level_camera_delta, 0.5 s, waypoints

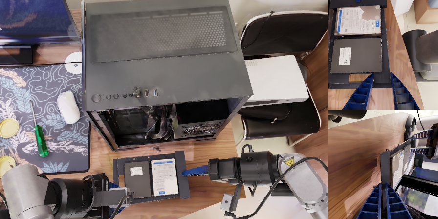R 97 761 102, -85 53 -1, -53 -85 0, 8. L -93 755 26, 53 84 3, 9 -2 -100, 33. Camera 855, 4 93 36, 100 -4 0

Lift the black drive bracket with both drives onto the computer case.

R488312473501508501492 L487310492503510499487
